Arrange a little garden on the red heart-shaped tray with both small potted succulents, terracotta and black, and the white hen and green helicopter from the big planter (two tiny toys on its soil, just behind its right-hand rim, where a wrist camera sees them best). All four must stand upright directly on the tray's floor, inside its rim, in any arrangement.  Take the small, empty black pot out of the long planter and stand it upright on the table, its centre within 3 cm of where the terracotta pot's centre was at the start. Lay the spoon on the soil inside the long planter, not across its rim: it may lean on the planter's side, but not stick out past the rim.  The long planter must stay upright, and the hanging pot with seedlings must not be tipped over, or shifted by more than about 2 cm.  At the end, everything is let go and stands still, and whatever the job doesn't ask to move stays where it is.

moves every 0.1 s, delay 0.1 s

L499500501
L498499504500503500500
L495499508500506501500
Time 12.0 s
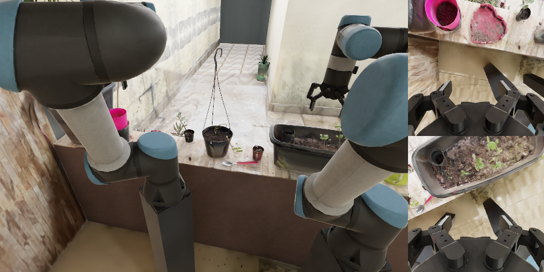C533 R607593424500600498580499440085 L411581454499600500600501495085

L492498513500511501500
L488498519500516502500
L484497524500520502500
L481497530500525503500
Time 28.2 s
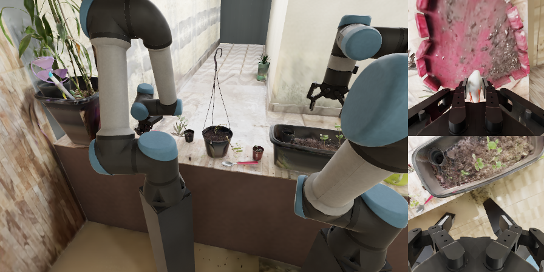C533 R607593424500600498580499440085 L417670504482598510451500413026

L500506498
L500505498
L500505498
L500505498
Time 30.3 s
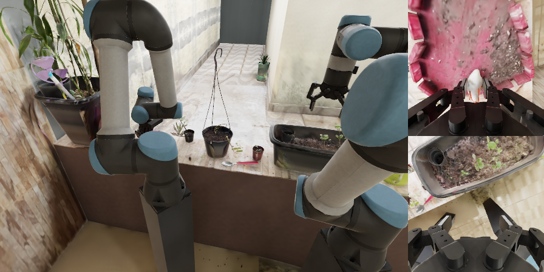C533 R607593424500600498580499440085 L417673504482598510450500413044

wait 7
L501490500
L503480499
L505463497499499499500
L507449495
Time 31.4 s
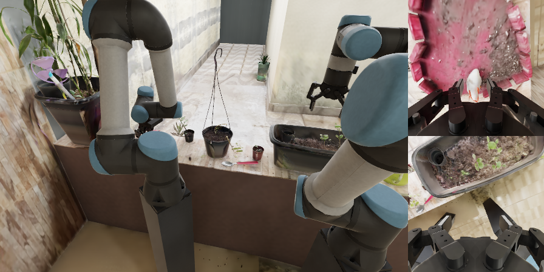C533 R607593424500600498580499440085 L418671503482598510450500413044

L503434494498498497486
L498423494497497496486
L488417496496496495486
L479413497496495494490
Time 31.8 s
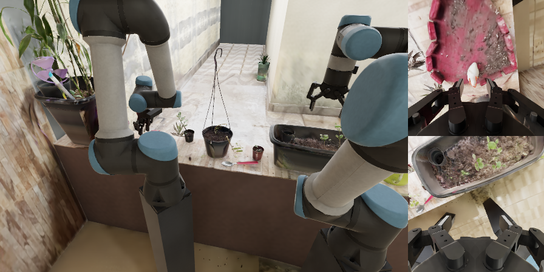C533 R607593424500600498580499440085 L418655502484598508452499412032

L480432498497496495500
L473434499497496495500
L466434500497496495500
L458431502497496494500
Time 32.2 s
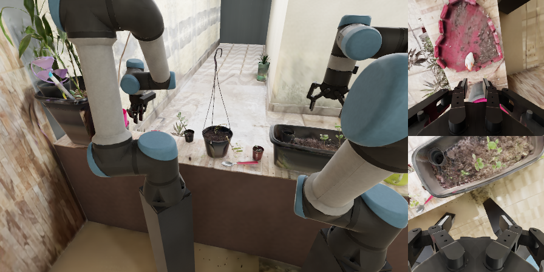C533 R607593424500600498580499440085 L412639501488599504456498410030

L450428503496495494500
L444427504496495494500
L456444503497496496500
L453445503497496496500
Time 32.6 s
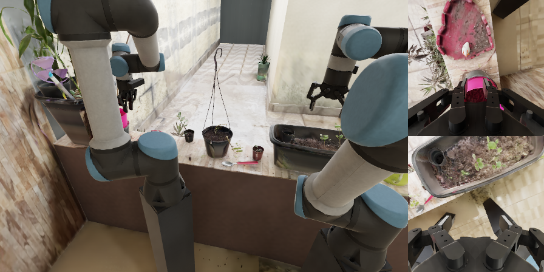C533 R607593424500600498580499440085 L400622502493600500459497409030

L450445504498497496500
L444442505497496495500
L438440506497496495500
L434439506496496495500
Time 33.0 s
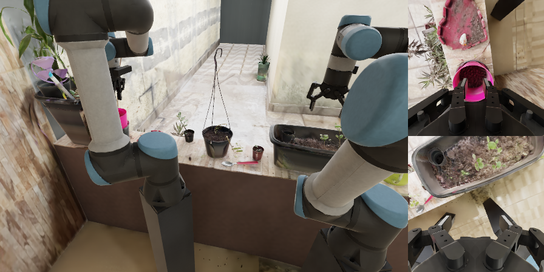C533 R607593424500600498580499440085 L388609503497600498462497407030

L431440507496496496500
L447454505497497497500
L446455506497497497500
L462469504498498498500
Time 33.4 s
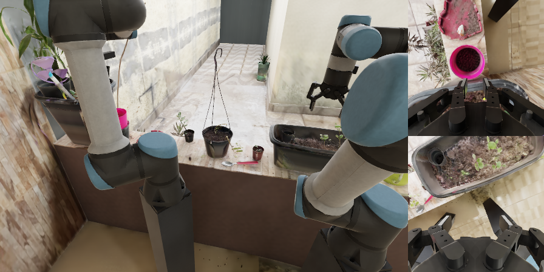C533 R607593424500600498580499440085 L374596505500600495465495406030

L473479503
L484488502
L492494501
L496497501
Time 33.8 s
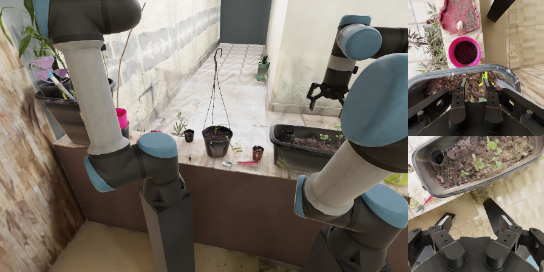C533 R607593424500600498580499440085 L367591505501600494466495406030

L498499501
hold
hold
hold
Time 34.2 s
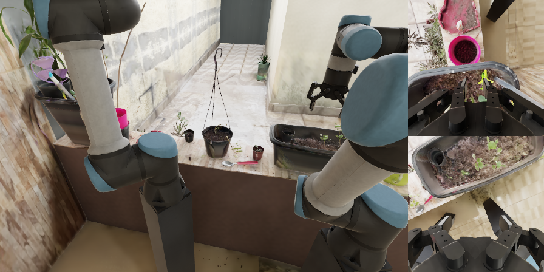C533 R607593424500600498580499440085 L366591505501600494466494406030

L502501500
hold
hold
hold
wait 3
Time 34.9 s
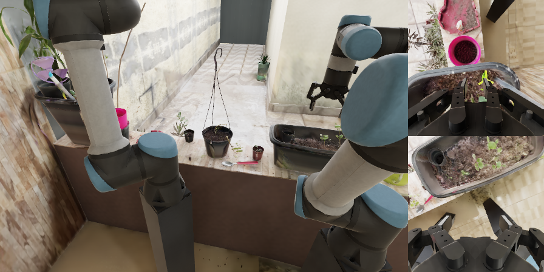C533 R607593424500600498580499440085 L367591505501600494466494406030

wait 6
L497506500500499501500
L494511501500499503500
L492516501500498504500
L491520501500497505500
L491523500500497505500
L491525498500498504500
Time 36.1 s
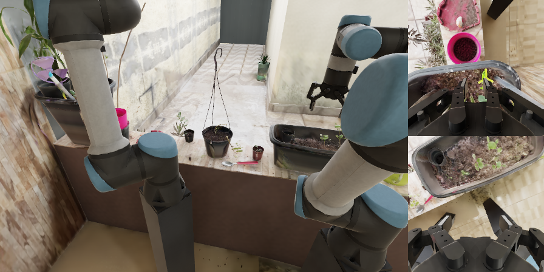C533 R607593424500600498580499440085 L365594506498600494468494405030

L491526496499499504500
L491526495499499504500
L492526492
L492525490500501502500
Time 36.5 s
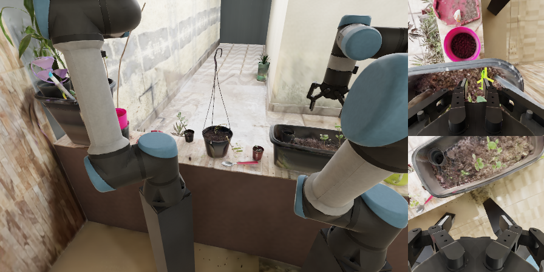C533 R607593424500600498580499440085 L363599505494600494469493405030

L493525488
L493524488500502501500
L495519490
L496517490
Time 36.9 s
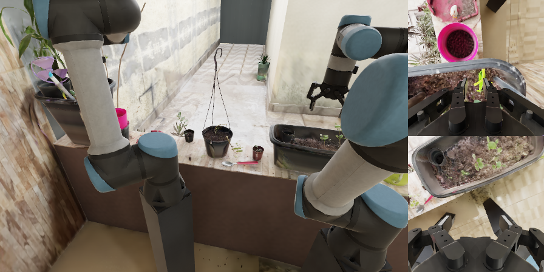C533 R607593424500600498580499440085 L362604502493600495468493405030

L496515490500502501500
L497514490
L497514490501503501500
L497513490
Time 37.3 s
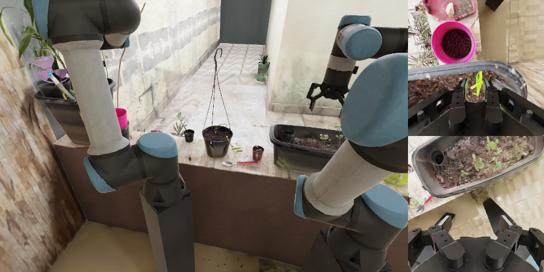C533 R607593424500600498580499440085 L361608500492600495467493406030

L497512491
L497510492500502501500
L498509494
L498509495
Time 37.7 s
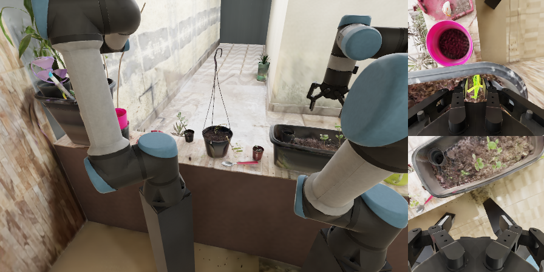C533 R607593424500600498580499440085 L361610499492600496465493406030

L498509497
L498509497
L498509498
L498509498
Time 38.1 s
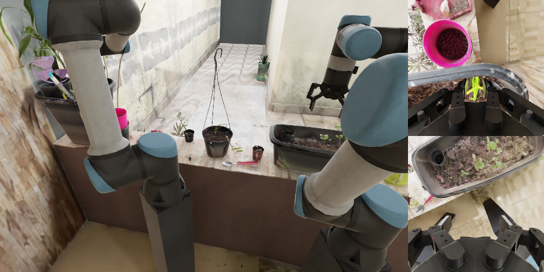C533 R607593424500600498580499440085 L361612498491600496465493407030

L498509498
L498509498
L498509499
L498509499
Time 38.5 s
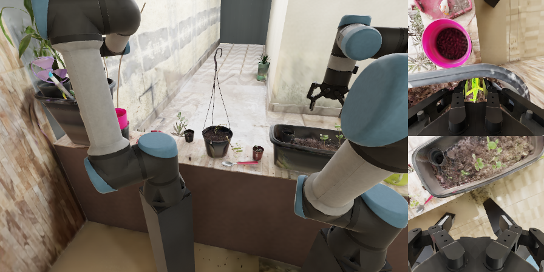C533 R607593424500600498580499440085 L361613498491600496465493407030

L499509499
L499509498
L499509498
L499508498
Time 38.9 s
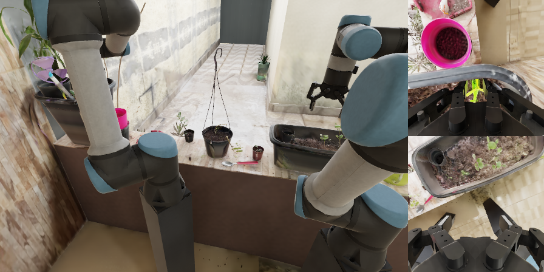C533 R607593424500600498580499440085 L361614498491600496465493407030

L498508498
L498508498
L498509499
L498509499
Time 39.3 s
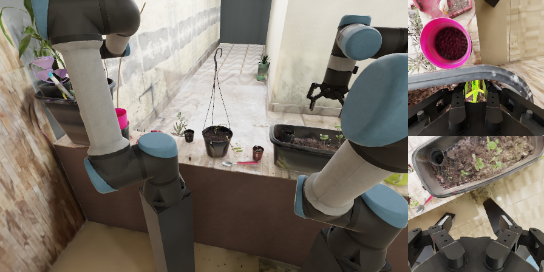C533 R607593424500600498580499440085 L360615498491600496465493407030

L499508499
L499507498
L499506498
L499505498
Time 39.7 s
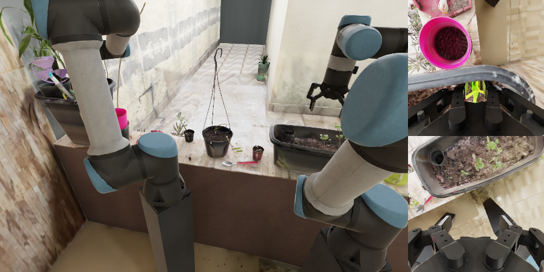C533 R607593424500600498580499440085 L360616498491600496465493407030

L499505499
L499504499
L499503499
L499502499
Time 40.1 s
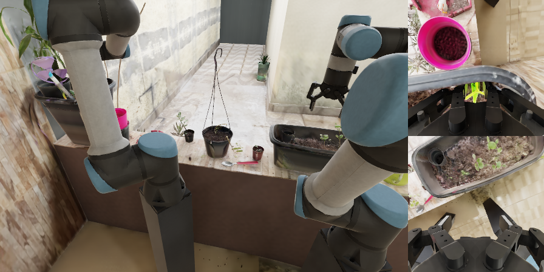C533 R607593424500600498580499440085 L360616498491600496465493407030

hold
hold
hold
hold
L500499500501500500470
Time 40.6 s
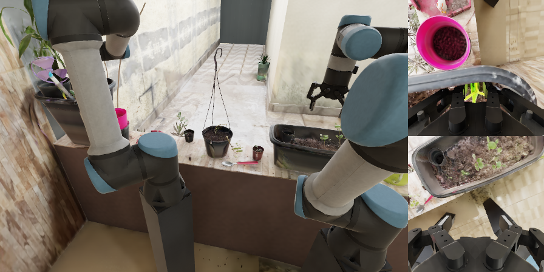C533 R607593424500600498580499440085 L360617498491600495465493407030

L500499500501500500470
L500499500501500500470
hold
L500499500500500500483
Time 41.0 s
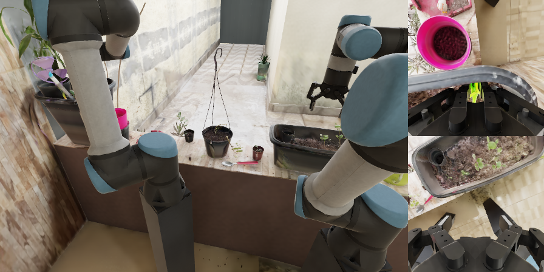C533 R607593424500600498580499440085 L360617498491600496465493407017

L500499500500500500484
L500499500500500500484
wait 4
L500489500
L501479500
L504464508501499502490
L507451517502498503490
L515442530503497504490
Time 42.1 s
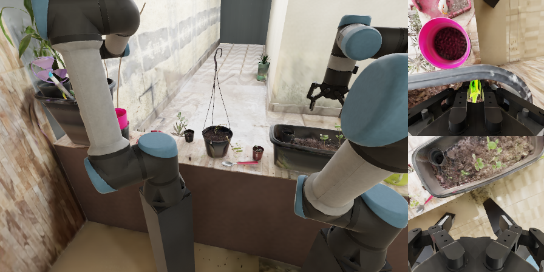C533 R607593424500600498580499440085 L360612498491600496465493407017

L522437541504496505490
L532436548504496505490
L540436551505496505490
L533450540504497504490
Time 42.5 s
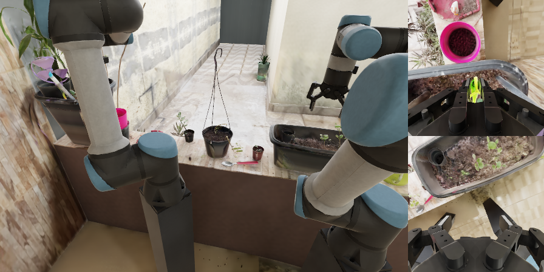C533 R607593424500600498580499440085 L366599508487599498468494405017

L540451536504498504490
L545450532504498503490
L554446526504499503490
L562442521504499502490
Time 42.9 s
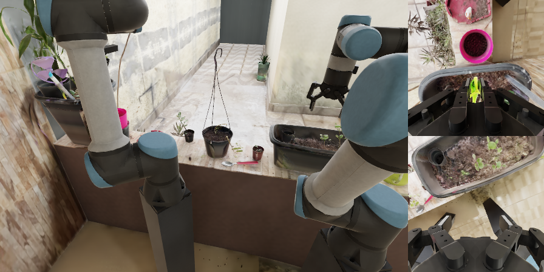C533 R607593424500600498580499440085 L376588516485599500470496405017

L550453514503499502490
L536466509
L521478505
L511487503
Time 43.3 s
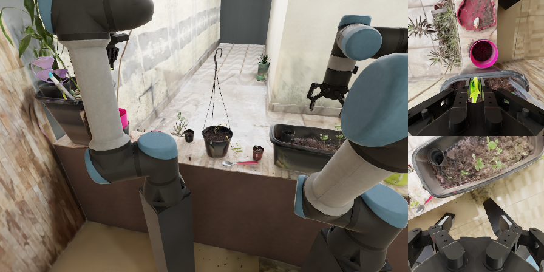C533 R607593424500600498580499440085 L387578519483599502471497404017

L505491502
L503494502
L501496501
hold
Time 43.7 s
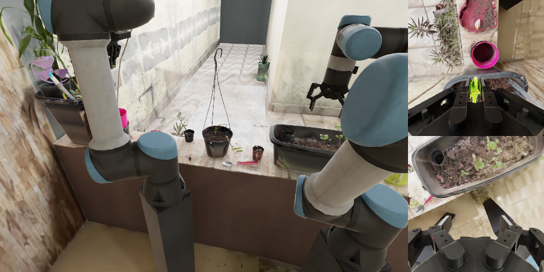C533 R607593424500600498580499440085 L388576520483598503471498404017

hold
L498502500
L498502500
L498502500
L498502500
L499502500
L499502500
L500502500
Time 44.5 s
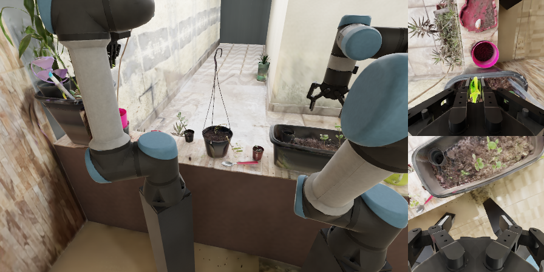C533 R607593424500600498580499440085 L388576520483598503471498404017

L500502500
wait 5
L504508501
L513527505499499499490
L527556509498497499490
L544589510497494498490
L560620505496492498490
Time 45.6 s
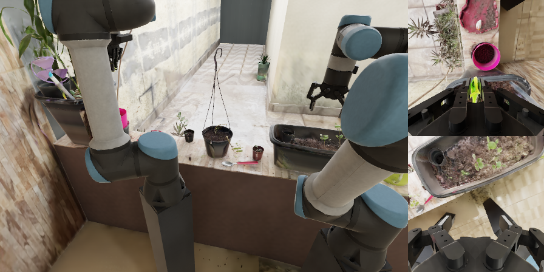C533 R607593424500600498580499440085 L392584521483599502473497404017

L552601502497493499490
L561616491496491499490
L568627476495490500490
L556602477496492500490
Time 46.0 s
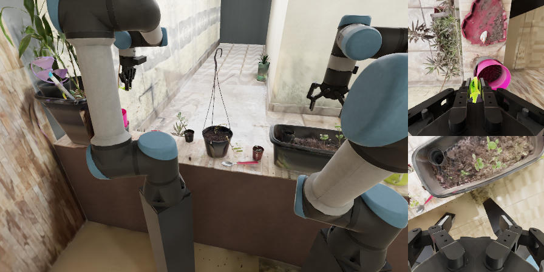C533 R607593424500600498580499440085 L406612521485599497479494402017

L561612462495491500490
L562613448495491501490
L549588455496493501490
L548588444496492502490
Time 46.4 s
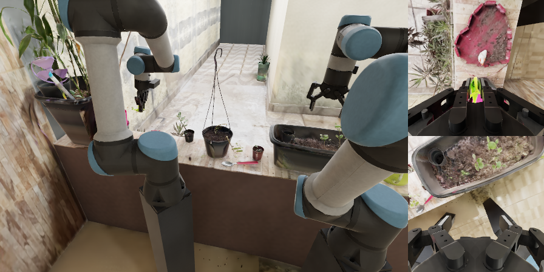C533 R607593424500600498580499440085 L420639512485599492487490401017

L542579439496492502490
L537570439497493502490
L529555448497494502490
L519536463498496501490
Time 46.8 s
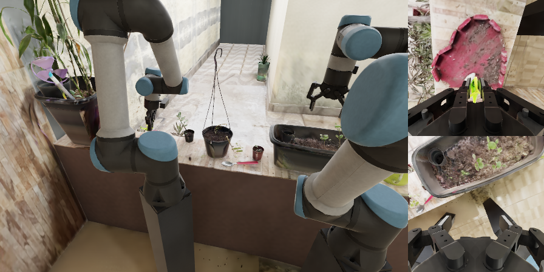C533 R607593424500600498580499440085 L430658498484598488493487401017

L511521477
L506511488
L503505495
L502502498
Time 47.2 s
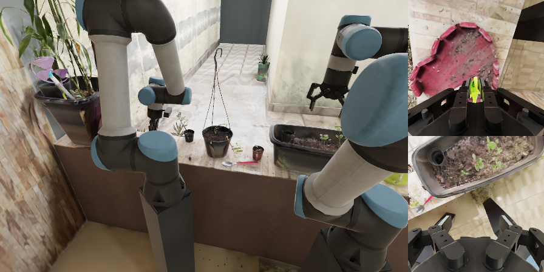C533 R607593424500600498580499440085 L432663492484598487495486401017

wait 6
L498504499502494498490
L496508497504489495490
L496508497504488495490
L494510497504488495490
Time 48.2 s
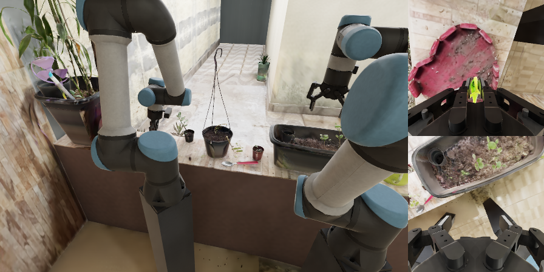C533 R607593424500600498580499440085 L432664492486598488500488401017

L494511497504489496490
L493512497503490497490
L493512497503491497490
L494511498503492497490
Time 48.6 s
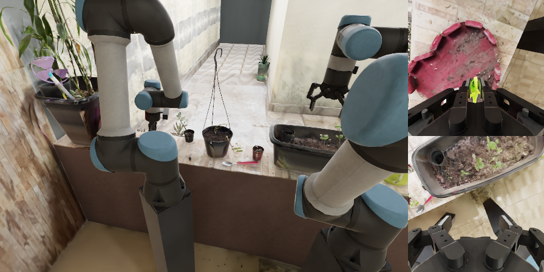C533 R607593424500600498580499440085 L431666491491599490508491401017

L494510498502493497490
L495509498502494498490
L496508498501496499490
L497508499501497499490
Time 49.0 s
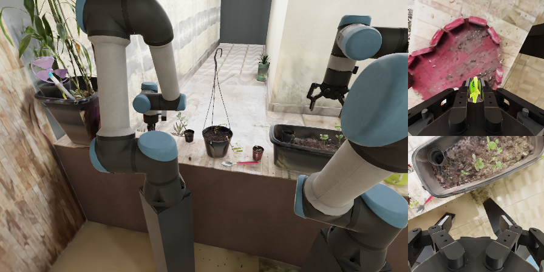C533 R607593424500600498580499440085 L430669491493599491513492401017

L498508499
L498507499
L499507499
L499506499
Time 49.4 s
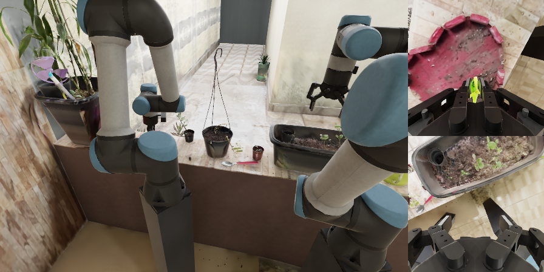C533 R607593424500600498580499440085 L430670491494599492515493401017

L499506499
L499505499
L499505499
L499505499
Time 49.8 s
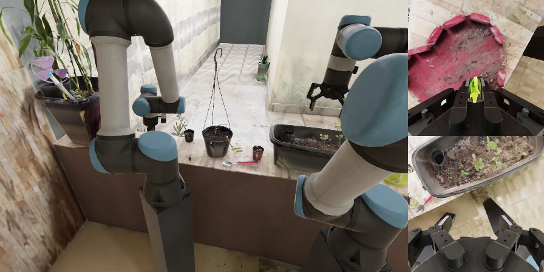C533 R607593424500600498580499440085 L430672491494599492515493401017

L499505499
L499505499
L499505499
L499505499
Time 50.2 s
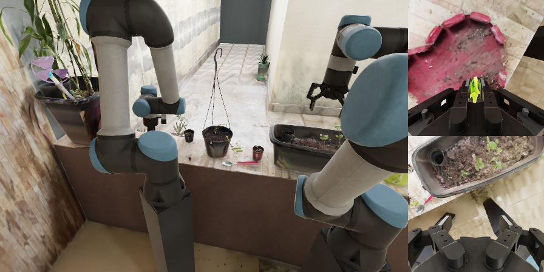C533 R607593424500600498580499440085 L430673491494599492515493401017

L499504499
L499504499
L499504500
L499503500
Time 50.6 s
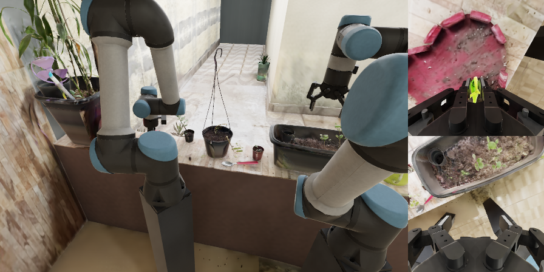C533 R607593424500600498580499440085 L430674491494599492515493401017

L499502500
hold
hold
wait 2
L499500500500499500518
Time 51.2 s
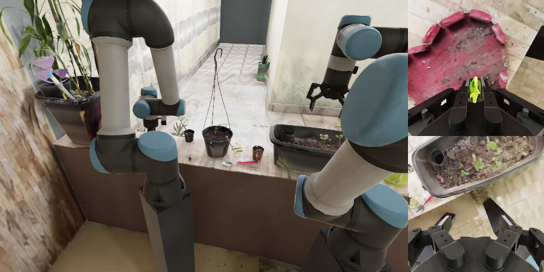C533 R607593424500600498580499440085 L430674491494599492515493401017

L499500500500499500518
L500500500500499500518
L500500500500500500518
L500500501500500500510
